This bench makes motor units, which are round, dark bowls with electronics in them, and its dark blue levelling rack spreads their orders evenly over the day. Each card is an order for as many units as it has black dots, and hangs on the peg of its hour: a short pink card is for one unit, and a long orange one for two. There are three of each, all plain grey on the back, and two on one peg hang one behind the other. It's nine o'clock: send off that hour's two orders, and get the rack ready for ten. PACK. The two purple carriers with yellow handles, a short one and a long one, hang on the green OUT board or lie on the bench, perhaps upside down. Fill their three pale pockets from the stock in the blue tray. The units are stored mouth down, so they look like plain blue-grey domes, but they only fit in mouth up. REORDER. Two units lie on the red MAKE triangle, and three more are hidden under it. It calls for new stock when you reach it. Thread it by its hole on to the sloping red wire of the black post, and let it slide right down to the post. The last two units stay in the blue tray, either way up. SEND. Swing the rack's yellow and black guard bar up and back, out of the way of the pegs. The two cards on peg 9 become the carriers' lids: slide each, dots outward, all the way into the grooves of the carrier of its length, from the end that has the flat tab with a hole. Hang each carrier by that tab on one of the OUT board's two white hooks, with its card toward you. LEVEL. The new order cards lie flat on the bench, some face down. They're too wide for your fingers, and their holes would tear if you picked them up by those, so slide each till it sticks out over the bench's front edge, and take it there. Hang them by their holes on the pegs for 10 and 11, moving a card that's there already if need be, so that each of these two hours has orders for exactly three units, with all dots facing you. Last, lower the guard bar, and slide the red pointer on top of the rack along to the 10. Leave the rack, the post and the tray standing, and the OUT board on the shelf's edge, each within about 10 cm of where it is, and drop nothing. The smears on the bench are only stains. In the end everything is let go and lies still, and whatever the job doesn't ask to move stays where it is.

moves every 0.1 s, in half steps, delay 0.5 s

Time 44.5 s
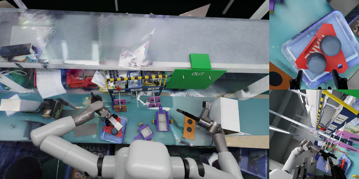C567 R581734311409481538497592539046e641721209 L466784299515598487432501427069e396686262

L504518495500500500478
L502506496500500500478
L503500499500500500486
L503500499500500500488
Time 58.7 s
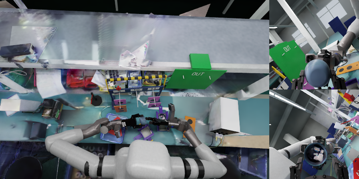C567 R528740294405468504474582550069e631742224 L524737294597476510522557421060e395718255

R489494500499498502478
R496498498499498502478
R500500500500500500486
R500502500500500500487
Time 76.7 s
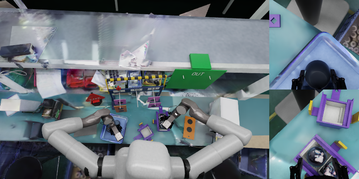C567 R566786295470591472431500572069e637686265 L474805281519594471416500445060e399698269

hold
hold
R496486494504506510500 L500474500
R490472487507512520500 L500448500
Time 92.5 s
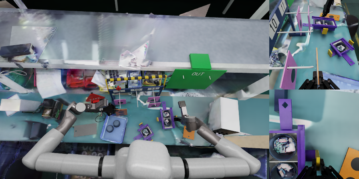C567 R594788312492593536599503513008e648699231 L479752313586551508510500400004e388697237

R530438526531456489492e492470468 L607442530471484481497
R529440525532456490492e493470480 L607448534472484479497e527530585
R526448520531458493492 L606448536471486477497e535542586
R522462516523470497492 L605452540470484472497
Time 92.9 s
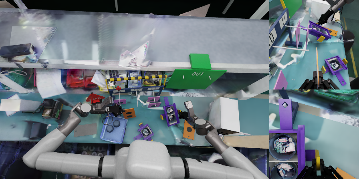C567 R599778320479579557594501534008e647694217 L495742312590542510518483403004e388697240

R517470516518480499492 L603450543474482474497
R506482511511490500492 L603448543477476477497
R505492509 L602446547476472479497
R500494504 L589454537479474483497e565544566
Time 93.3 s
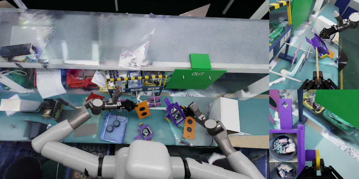C567 R602766325462566564578485561008e646689211 L516730320594531514526459413004e393700256

R500494504 L577460533485476485497e567548556
R498496504 L551490519489486489497
R498496504 L530520506496496494497
R498496504 L508522506
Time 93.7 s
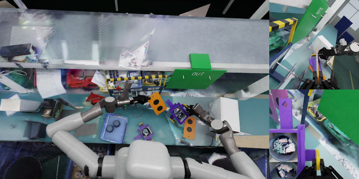C567 R605762327454560565569478569008e646689210 L537721330595518526531437429004e402706272

R499496502 L504510502
hold
hold
L500496500
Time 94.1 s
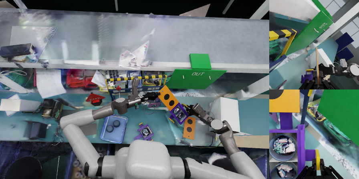C567 R605762327454560565569478569008e646689210 L550717335592513537535428440004e413713282

L500496500
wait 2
L496504500
L494512500
L497520501
L503524499
L507524499
L510522498
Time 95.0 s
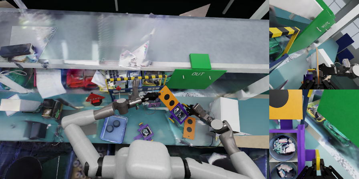C567 R605761327454560566569477569008e646689210 L550719336592513538534428440004e414715282

L510522496
L511520494
L515522489
L519522486
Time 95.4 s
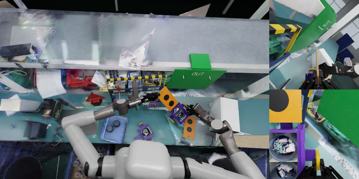C567 R605761327454560566569477569008e646689210 L550722335592512538534428440004e414716282

L525528482e518528503
L531534478e523534503
L534538475
L537540474
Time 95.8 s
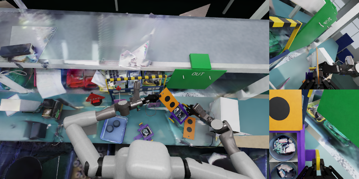C567 R605761327454560566569477569008e646689210 L553725334592512538534428440004e416718283

L538542472
L538542472
L537542474
L538542472
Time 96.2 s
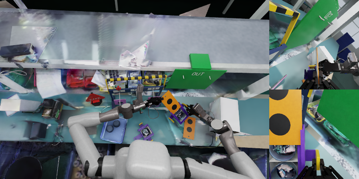C567 R605761327454560566569477569008e646689210 L558730331592512538534428440004e420723284

L539542473e535538495
L539542473e535540493
L531534478
L522526483
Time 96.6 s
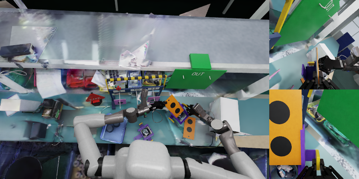C567 R605761327454560566569477569008e646689210 L565738326592512538534428440004e426728285

L516520487
L513518490
L507510494
L503504499
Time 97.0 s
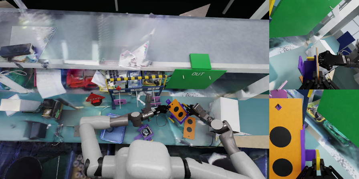C567 R605761327454560566569477569008e646689210 L573745321592512538534428440004e432734285

hold
hold
hold
hold
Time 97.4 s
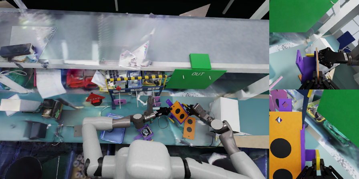C567 R605761327454560566569477569008e646689210 L576748319592512538534428440004e435736285

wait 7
L501502498498500499517
L499502497498500499517
R510504513507508494492 L474498489501500498513
R521508526511516489492 L449492481
R529512534521522487492 L414476488508506512500
R538514544528526486492 L396454493516514524500
R529508538531526498492 L382434518524516532500e394418468
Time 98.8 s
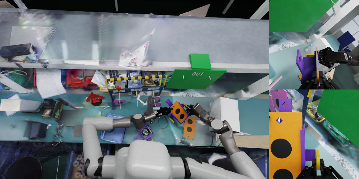C567 R605761327454560566569477569008e646689210 L576749319592513538534427441012e434736284

R520498535538524507492 L380432521527520535500e405418458
R509486519540518519492 L376440526524520532500
R496476509540510528492 L373450529521520528500
R478462500541506526492 L369468534518520525500
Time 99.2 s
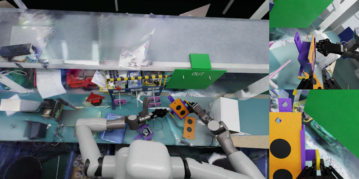C567 R611761334468553579575463555008e646689212 L564748315592518534536431437020e424731281

R462454493540504523492 L367480537517518522500e448462433
R462458503532510527492 L367490542520514524500e461476438
R471468516524518530492 L370494541522514525500
R483480521517518537492 L376502537521516526500
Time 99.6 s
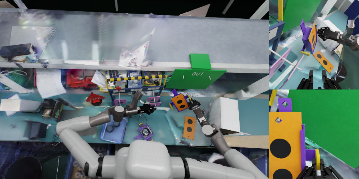C567 R614756341478524595586458530008e647693218 L541738317591536522539451422020e405715273

R490488520513514547492 L379506536521516526500
R501494513508512538492 L379518534520518526500
R501498509504508526492 L378528533519520523500e492498477
R500500504504504512492 L385534530515520521500e494506484
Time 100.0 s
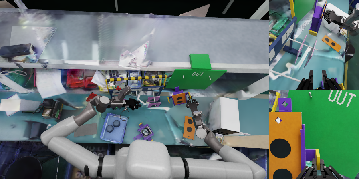C567 R610746342485493599594469512008e648697226 L515736322585550514533469411020e395706261

R497500503 L394536525514518519500
L423528518510514513500
L445522512507510509500
L474508506505506504500
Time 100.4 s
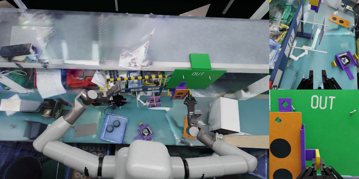C567 R609743345500482598600496500008e647703236 L490740328576564511523489403020e392702255

L490500502
hold
hold
hold
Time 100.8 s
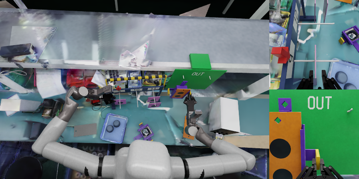C567 R608743346501481598600500499008e647704237 L472747332569572507511499401020e391702253

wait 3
R500502511
R499504523497500501492
R499502528
R499496528
R499498523
R500498522
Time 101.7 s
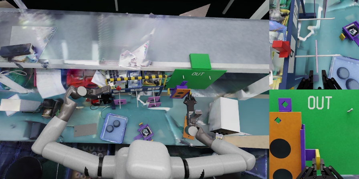C567 R608743346501481598600500499008e647704238 L469748333568573507510501400020e391702252

R500500520
R501502518
R499500517
R499498519
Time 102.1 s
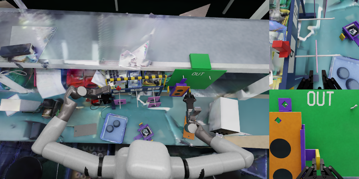C567 R608744351501483598600500499008e646705240 L469748333568573507510501400020e391702252

R499500517
R501504513
R501502507
hold
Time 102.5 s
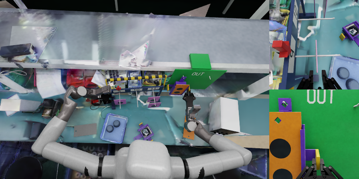C567 R608745355501483598600500499008e646706243 L469748333568573507510501400020e391702252

hold
hold
R499498502500500500514
R500498500500500500509
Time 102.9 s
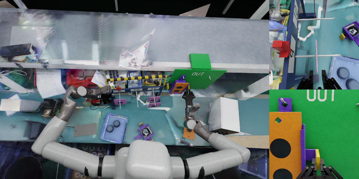C567 R608745357501482598600500499008e645707245 L469748333568573507510501400020e391702252

R498504473500500500507
R499514445
R478532428490488487500
R455542427482478475500
R438544437477470467500
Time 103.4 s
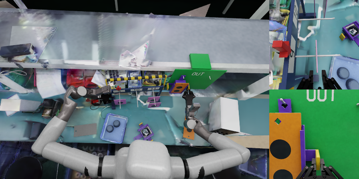C567 R608745358501482598600500499013e645707244 L469748333568573507510501400020e391702252

R428544448475464461500
R428540455476462459500
R427536456477462458500
R426532458478464458500
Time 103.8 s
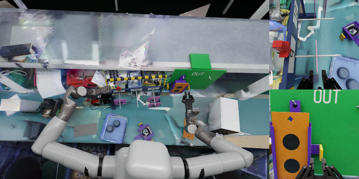C567 R604747348494485599600494505017e647705239 L469748333568573507510501400020e391702252

R426530458479464461500
R425530457478462460500
R425530457478462458500
R424528459480462459500
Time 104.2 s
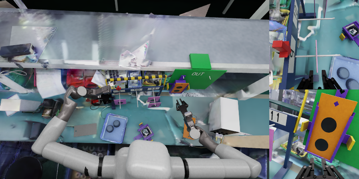C567 R589757337466508594589470535017e648699229 L469748333568573507510501400020e391702252

R421530460479460461500
R419528461479460461500
R417528461479460461500
R415526460479460461500
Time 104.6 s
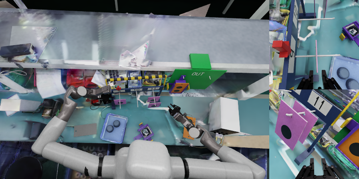C567 R573765328449537578563455563017e648696225 L469748333568573507510501400020e391702252

R415526460479460461500
R412526461479458461500e454570624
R414530462479458461500e433572634
R410534456476462464500
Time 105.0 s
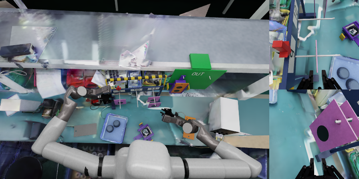C567 R558773319446565553528454584017e647700233 L469748333568573507510501400020e391702252

R415534455477460462500
R423528466481462464500
R431530469482466464500
R447522478488474471500
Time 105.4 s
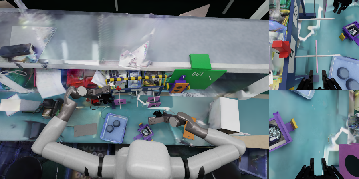C567 R543780310458587526489466593017e640708256 L469748333568573507510501400020e391702252

R462516486493482480500
R483508495498492490500
R496504500e488486508
R504502502e499488502
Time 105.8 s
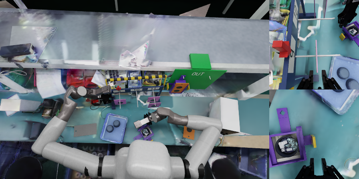C567 R527787301479598501458490590017e620713282 L469748333568573507510501400020e391702252

R504502502
hold
hold
R503518497 L512512503
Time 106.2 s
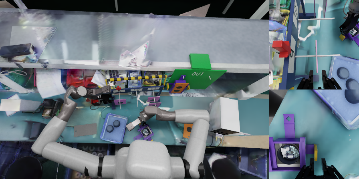C567 R520790298490599495447499585017e605710292 L469748333568573507510501400020e391702252

R503534497 L523522503
R504540495 L529530499
R502536494 L527532498
R502530496e495500502 L524528499
R502528496e494498504 L522524499
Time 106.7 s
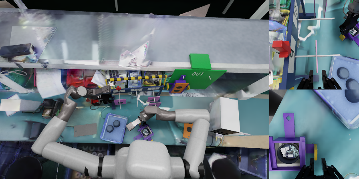C567 R521790298491599495447499585017e605709293 L469748333568573508510501401020e391702253

R502516501500500500483 L512516496497500501480
R500506500500500500483 L506510496497500501480
R501502498498500499492 L503506499498500499490
R501502498500500500493 L503506499
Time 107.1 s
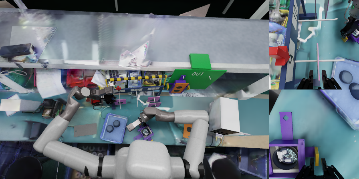C567 R521797298490599495448499585017e605712292 L474752334568573508510502401020e392703254

R501502498500500500492 L503506499
L503506499
L503504499
L503504497
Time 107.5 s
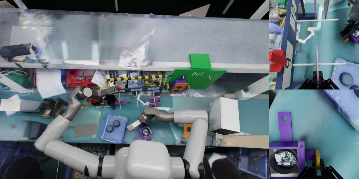C567 R521799298490599495447499585008e605712292 L476754334568573508510501401004e392704255

L503504497
L503504499
R503474499 L505500483
R503446499 L505494467
R539430521506516511492 L507496447
R578432541513530521492 L504500443
R606440547514540523492 L504502445
R609440546514540523492 L504502454
R612442543513540525492 L504500460
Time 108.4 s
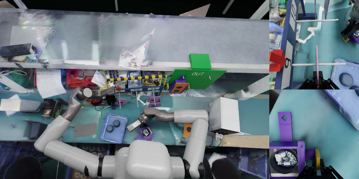C567 R522797297491599494447500585008e607711291 L476753332568573508510501401004e392704254

R614442544513542525492 L502496464
R616442544514542523492 L508496451
R617442547514542523492 L513496438499498497497
R617442547516542524492 L547480444489488485497
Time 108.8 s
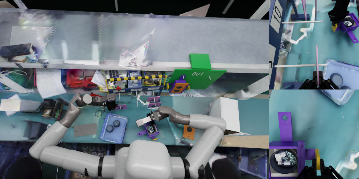C567 R537784304477597506467487593008e627706277 L477753322568573507510501400004e389701246

R620442546516542524492 L581464458482480475497
R618444545514542523492 L602460480476486470497
R619442548514542523492 L611462499472492469497
R611444545513538521492 L616466518467490469497
